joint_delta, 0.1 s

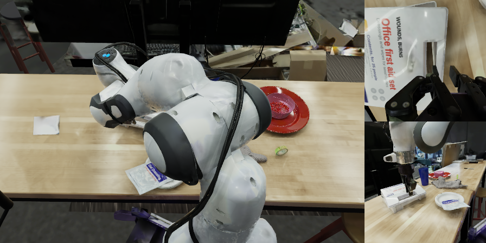R joints 28 4 28 -129 -18 137 -25, 339 438 88, 21 -2 -98, -98 -6 -21, 29. Camera -212 1 908, 58 25 -78, 41 -91 0

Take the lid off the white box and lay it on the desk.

R498525495490482543510501
